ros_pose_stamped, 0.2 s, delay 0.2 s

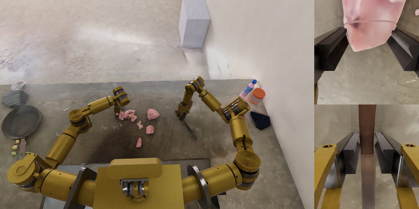R 478 -278 52, -1 0 -100, 47 -88 0, 20. L 531 213 28, 8 19 -98, -100 7 -7, 50. Camera -106 -49 1265, 50 -3 -86, -4 -100 2
right_pose: {position: {x: 0.4777, y: -0.2784, z: 0.0516}, orientation: {x: 0.971, y: 0.241, z: -0.005, w: 0.000}}
right_gripper: {position: 0.0201}
left_pose: {position: {x: 0.5314, y: 0.2131, z: 0.0277}, orientation: {x: -0.680, y: 0.726, z: 0.041, w: 0.093}}
left_gripper: {position: 0.0499}

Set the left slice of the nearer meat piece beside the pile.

right_pose: {position: {x: 0.4811, y: -0.2783, z: 0.0734}, orientation: {x: 0.971, y: 0.240, z: 0.002, w: -0.004}}
right_gripper: {position: 0.0000}
left_pose: {position: {x: 0.5227, y: 0.2151, z: 0.0572}, orientation: {x: -0.675, y: 0.731, z: 0.043, w: 0.092}}
left_gripper: {position: 0.0343}
